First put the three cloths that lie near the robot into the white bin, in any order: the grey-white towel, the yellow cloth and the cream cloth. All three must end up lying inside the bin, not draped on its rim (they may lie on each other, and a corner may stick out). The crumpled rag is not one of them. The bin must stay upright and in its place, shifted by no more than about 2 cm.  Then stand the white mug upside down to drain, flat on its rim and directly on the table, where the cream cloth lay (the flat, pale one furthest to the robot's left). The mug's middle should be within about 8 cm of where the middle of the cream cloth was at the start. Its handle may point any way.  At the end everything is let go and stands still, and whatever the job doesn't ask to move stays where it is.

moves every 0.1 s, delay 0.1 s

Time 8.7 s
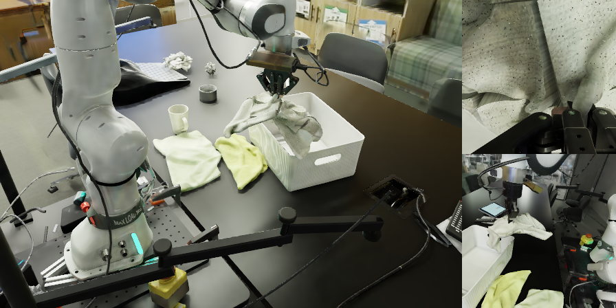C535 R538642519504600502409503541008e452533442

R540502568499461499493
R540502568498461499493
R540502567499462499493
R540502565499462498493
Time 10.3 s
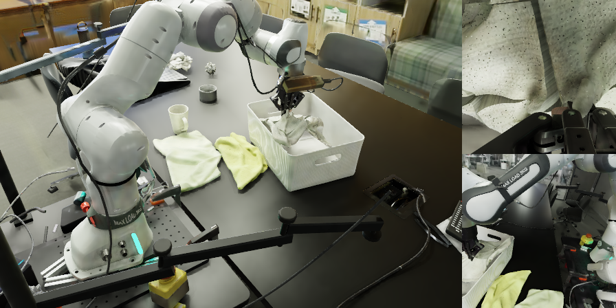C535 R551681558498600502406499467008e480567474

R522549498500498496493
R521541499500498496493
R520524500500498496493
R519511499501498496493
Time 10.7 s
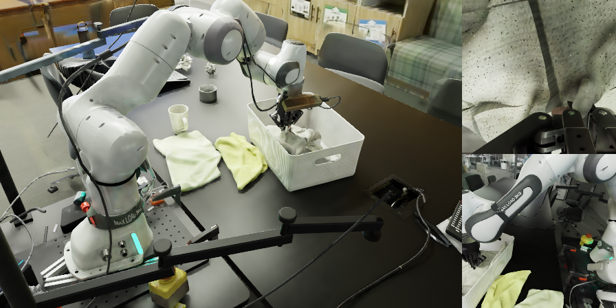C535 R552697558499600502406499467008e483575477

R518501499501498496534
R518497498501498496534
R517496498500498496531
R517497497500498496521
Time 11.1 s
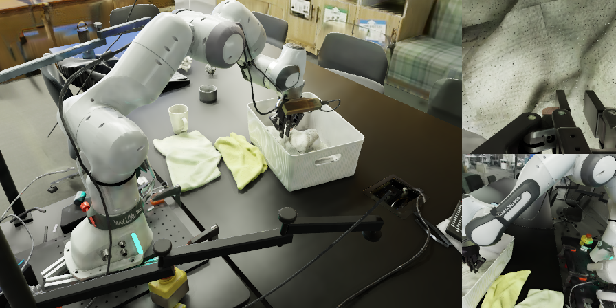C535 R553699559499600502406500466025e484577478

R514498497500499497511
R509500498
R504502499
R501502501
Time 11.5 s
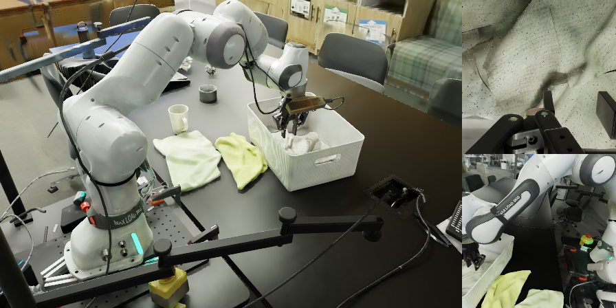C535 R557698558502600502406503466042e485577477

R499502502
R498500502
R499500501
hold
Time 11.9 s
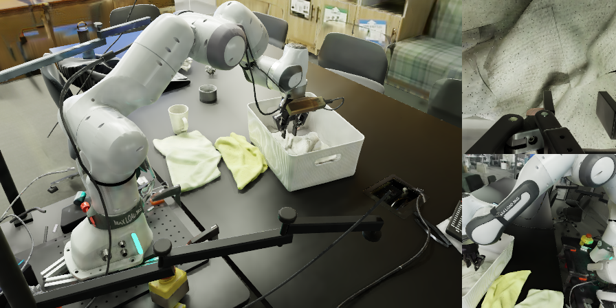C535 R557699558502600502406503465042e485578477

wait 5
R500484499
R500468499
R499442499
R496420496
R480412494
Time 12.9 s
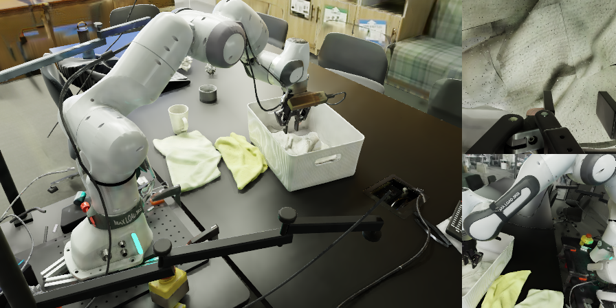C535 R558692560504600503406505465042e484575476

R465412492
R437438490498499502500
R416465487497499503500
R400487484496499503500
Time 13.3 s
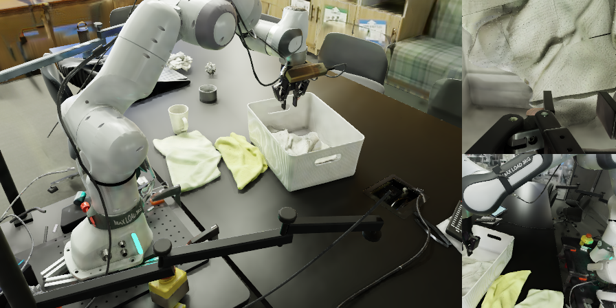C535 R552668562503600505407505464042e478562472

R396497483496499502500
R398503482
R402505481
R406512480498501499506
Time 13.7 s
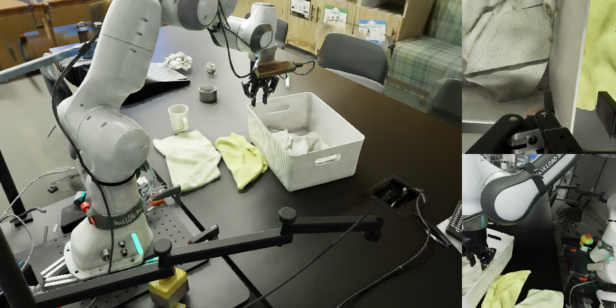C535 R524668563500600502408501461042e467552469

R410518480498500499506
R415529480499500499514
R420537482499501499509
R425544483499501499516
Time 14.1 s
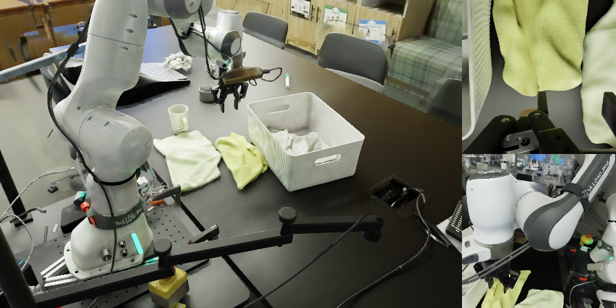C535 R497675562500600501409500459054e459547468

R429548484499501499509
R436548487499501499514
R441547490499502500507
R456538492500502500507
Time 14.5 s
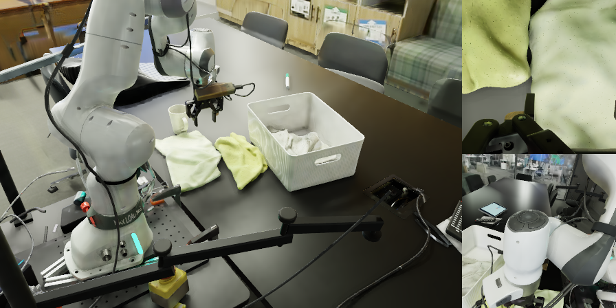C535 R475689560500600500409500458071e454548472

R468529493
R485516493
R495507493
R501501493
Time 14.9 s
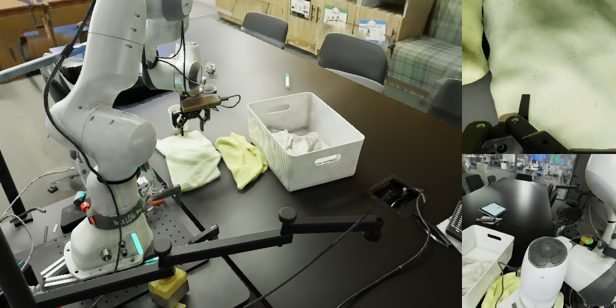C535 R464698560499600500409499458076e453551476

R502499493
R502499493
R502499493
R502499493
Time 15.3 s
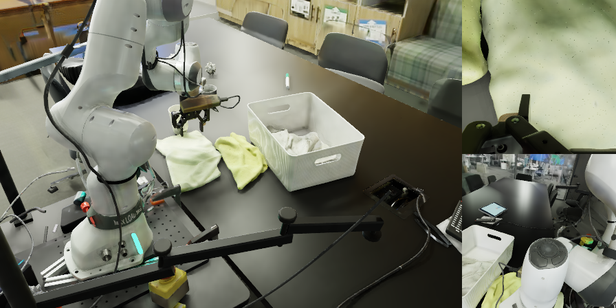C535 R464698560499600500409499459076e453551477

R502498494
R500497496
R500496498
R499496499
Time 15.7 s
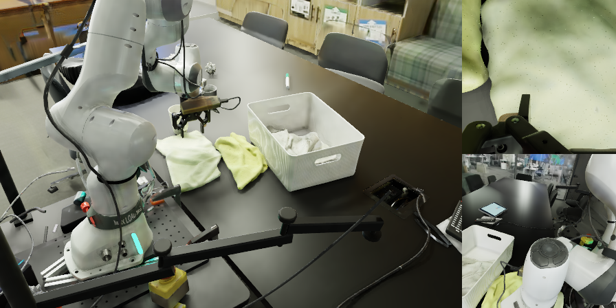C535 R465699558499600500408500460076e453551476

R500498499
hold
hold
hold
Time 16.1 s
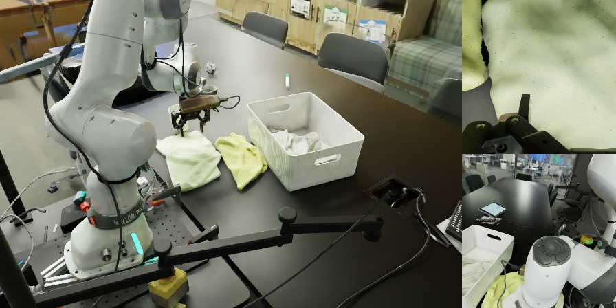C535 R465698558500600500408500460076e452550476

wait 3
R500512501
R500524501
R500538501
R500549502
R500550504
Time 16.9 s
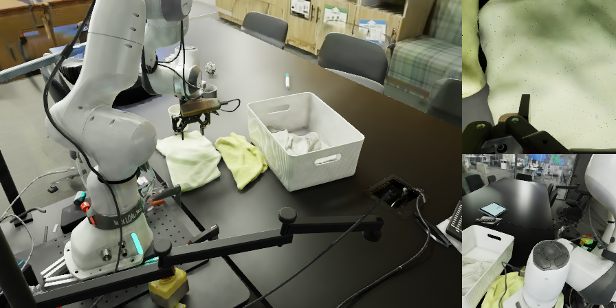C535 R465702557500600500408500460076e453552478

R500546506
R501537509
R502530511
R502521511
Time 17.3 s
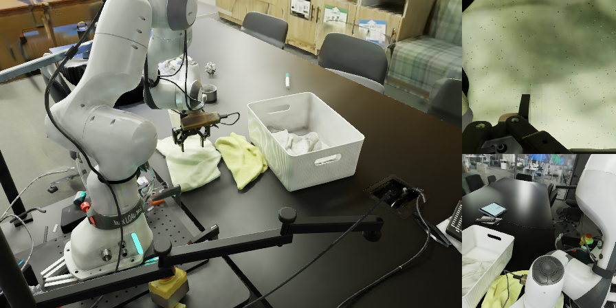C535 R464714555500600499409499460076e454559484

R502513511
R502509510
R502506509
R501506508500500499460
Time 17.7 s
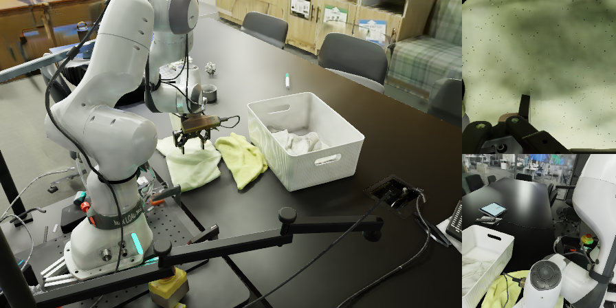C535 R464717556500600500409499460076e455561485

R501506507500500500460
R501506506500500500460
R501505504500500500460
R500503502500500500460
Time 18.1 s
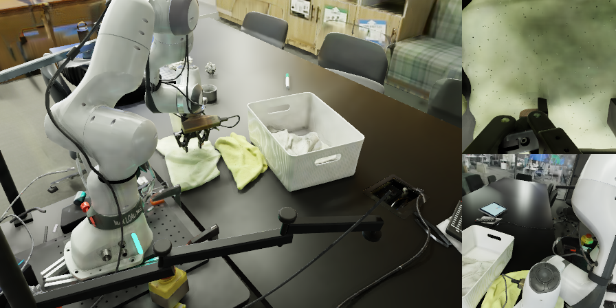C535 R465718558500600500409500460046e455562486

R500501500500500500460
R500499499500500500471
R499500498499500500478
R499500498499500500479
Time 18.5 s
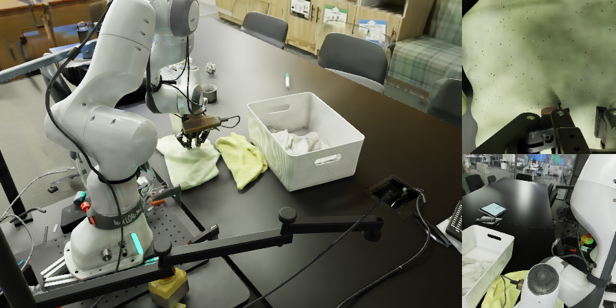C535 R465718559500600500409500459022e455563487

R499500498499500500479
R499500498
R499500498
R499500498
R499500498
R500500498
R500499498
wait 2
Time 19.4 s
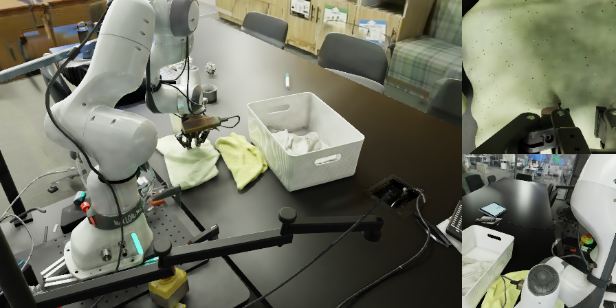C535 R465718558500600500409500460022e455563487

hold
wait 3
R504496485
R508492471
R513486454
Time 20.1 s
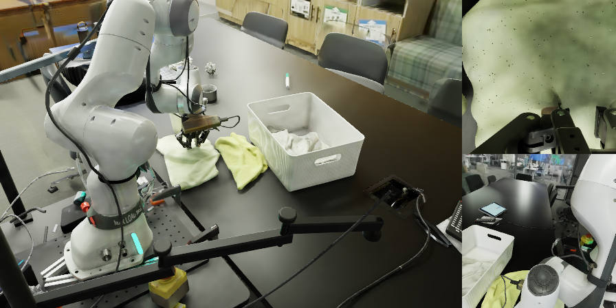C535 R465718558500600499409500460022e455563486

R517481442
R516464448
R514446459504499500490
R509423475505499500490
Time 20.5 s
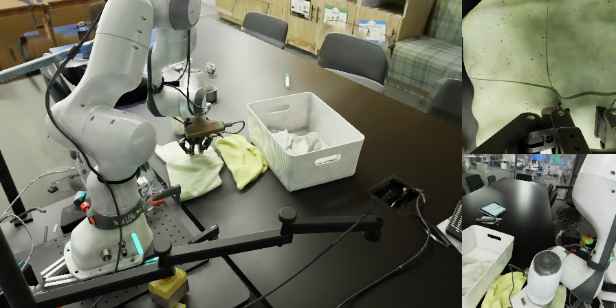C535 R469715543500600496408498461022e456556480

R504407485505498500490
R501397489504498500490
R500394490503498500490
R500395489503499500490
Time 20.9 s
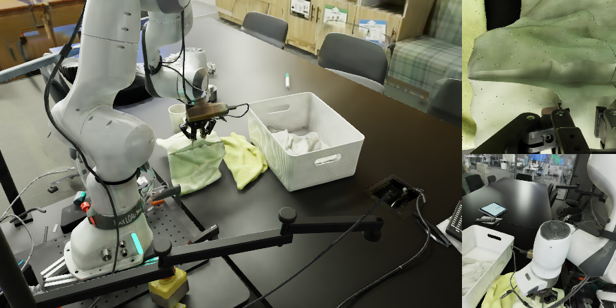C535 R472693540501600497408500461022e452543465

R500398488503499501490
R500401488503499501490
R501403490503498501490
R501404492503498501490
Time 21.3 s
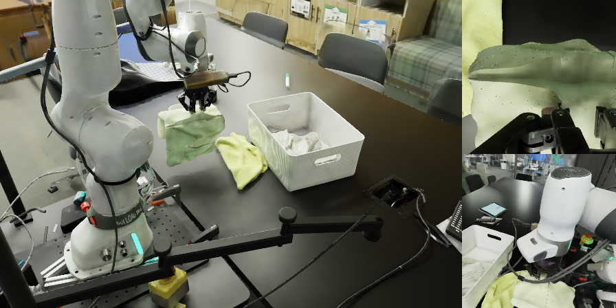C535 R473664537501600497408500462022e441532446

R502404495504498501490
R512407498504499501490
R522411499504499501490
R545428500504499501490
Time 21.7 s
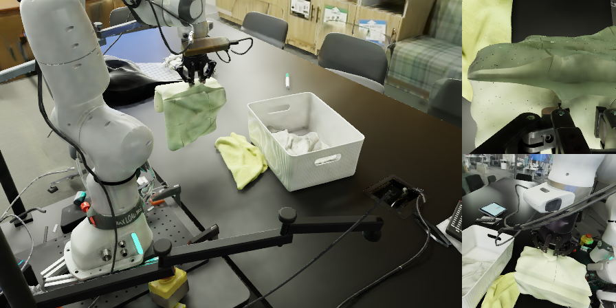C535 R475637534503600497408501462022e433529432

R562444501504499502490
R578468503504499502490
R587486505503499501490
R592498507503498501490
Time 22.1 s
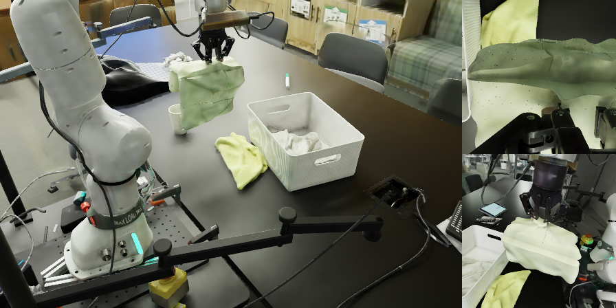C535 R492620531503600500407502464022e433528429

R594504509
R595505511502498500490
R597504512502498499490
R597502512502498498490
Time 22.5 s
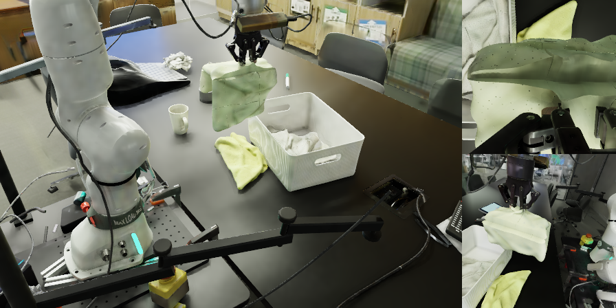C535 R517621529502600500406502465022e442530436

R598501512502498498490
R599501511502498498490
R599501511502498499490
R598501511502497499490
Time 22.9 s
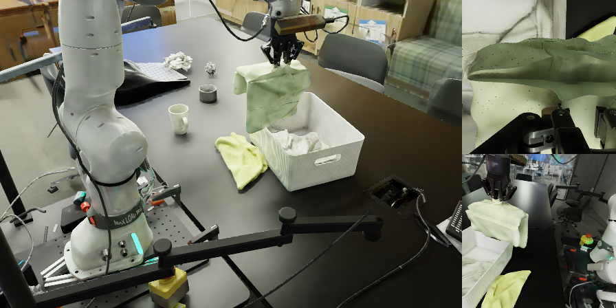C535 R543622528504600501406504467022e455535445

R596502511503497499490
R583502513503497499490
R571501514504498499490
R547516516504497500490
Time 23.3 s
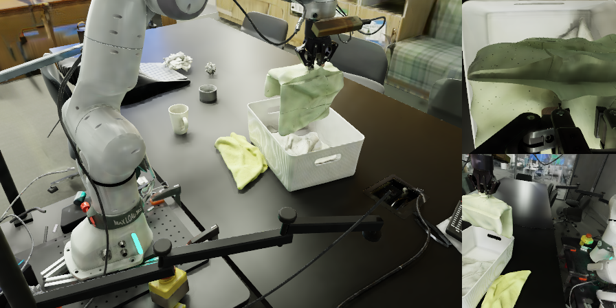C535 R568623526505600500406505468022e469543453

R529530516504497501490
R515550515503497502490
R510563515503497502490
R509572514504497501490
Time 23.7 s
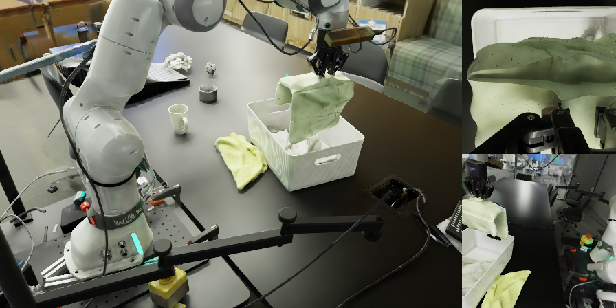C535 R575633527504600498405503468022e476550457

R508577513505497501490
R504574517505497500490
R501569521505497500490
R496556535506498499490
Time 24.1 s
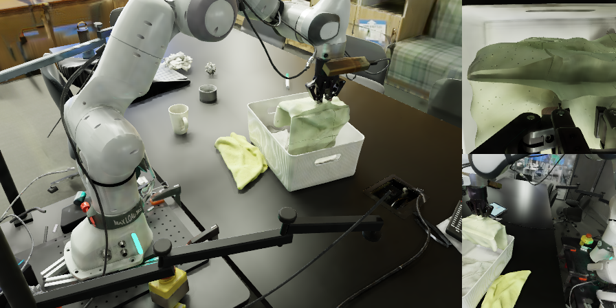C535 R576656528502600497406501467022e481557461

R491546547506498499490
R488540556507499498490
R488536561507500498490
R491538561507500497490
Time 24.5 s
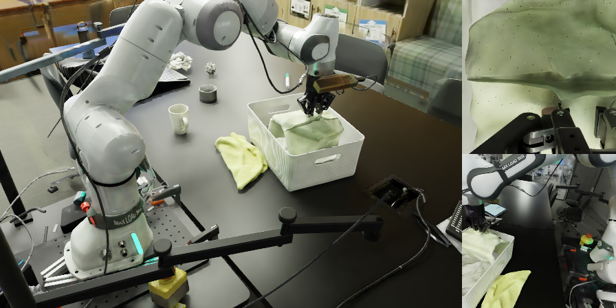C535 R571671537502600498406501465022e483563467

R493541558507500497490
R496546554507500497490
R498550551507501497490
R501545543506501497490
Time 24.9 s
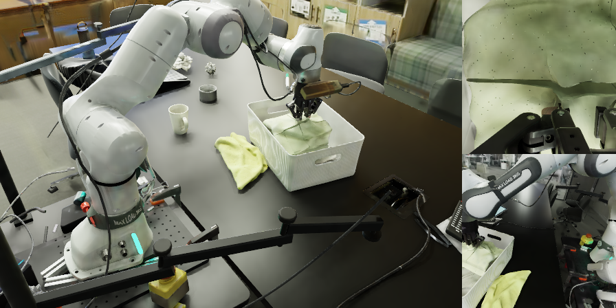C535 R565683551503600500407503464022e484571473

R503539538506501497490
R507524528506500498490
R509512520505500498490
R509504515505500498534
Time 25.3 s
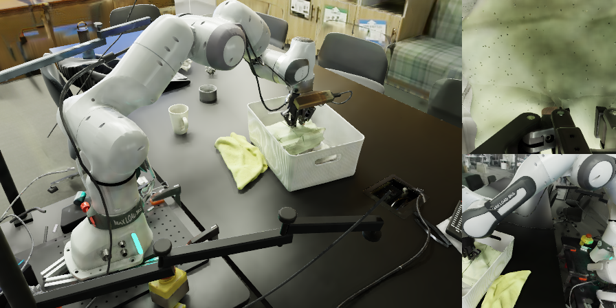C535 R564694558504600501407504465022e485579478

R508500513505501499534
R507499512505501499533
R507500512504500499523
R505501510504500499513
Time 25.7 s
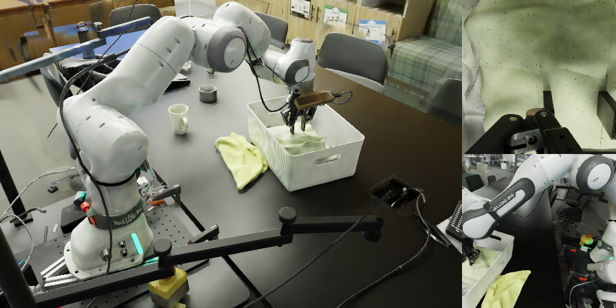C535 R565694560505600502407506465047e485581479

R504502507503500500500
R502502503
R501501501
hold
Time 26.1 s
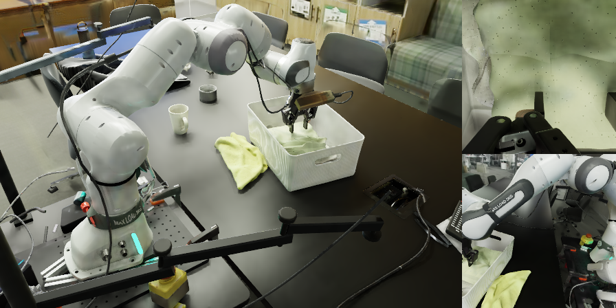C535 R566695562506600505406507465056e486582479

hold
R498499501
R498499500
hold
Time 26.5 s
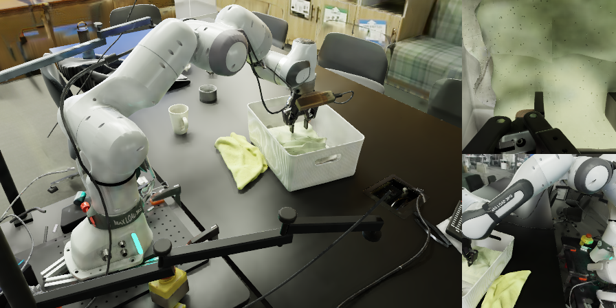C535 R566695562506600505406507466056e486582478

hold
hold
hold
hold
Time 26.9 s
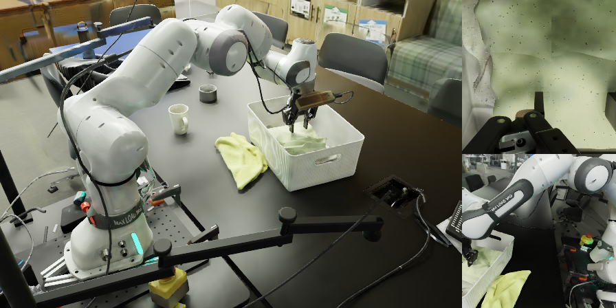C535 R566695562505600506406507465056e486582478

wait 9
R499483499
R499467499
R499441499500500499500
R498420498
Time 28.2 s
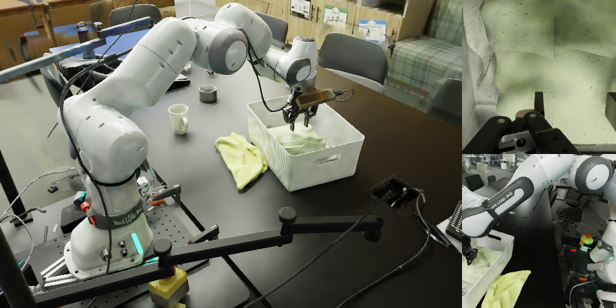C535 R566691562506600506407507465056e486580478

R486412492500500498500
R473413485500500498500
R448440473500501497500
R427466463499501496500
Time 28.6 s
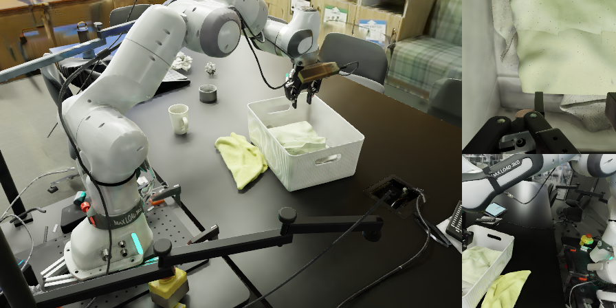C535 R565666563508599508407510465056e480567473

R413488455499502494500
R407499450499502492500
R406501446500502491500
R406499445500502490500
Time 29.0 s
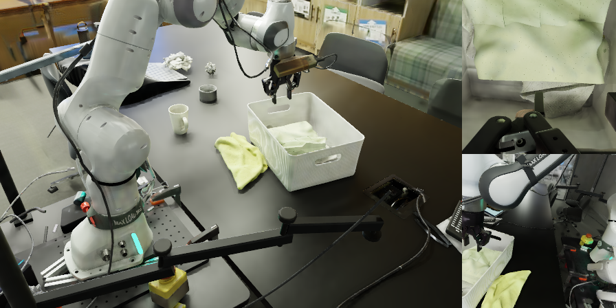C535 R544661555511599508407513465056e467549465

R408496446501501490500
R409494448502501490500
R420512454503501491500
R430529460503501491500
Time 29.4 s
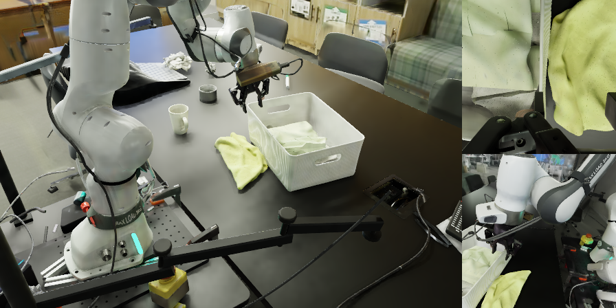C535 R517663542518598507408520466056e453537454

R457554473503501493500
R480573487503500496500
R499579499503500498506
R509582508502500499506
